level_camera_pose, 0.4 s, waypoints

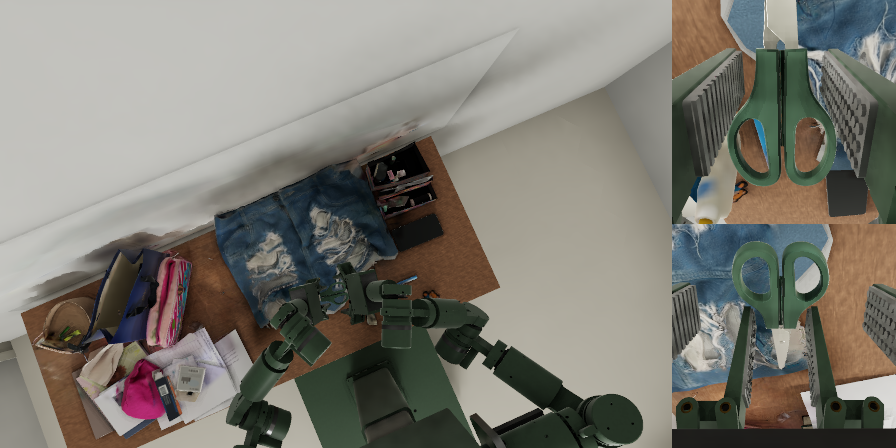R 17 1254 -57, -30 95 -6, 23 1 -97, 79. L -29 1295 -67, 21 98 6, -23 -1 97, 38. Camera 1458, 0 100 10, 100 0 0
R504813236470595494523501403079 L493824233521598506477499597038

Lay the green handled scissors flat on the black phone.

R502823235469595494523501403080 L493824233521598506477499597034
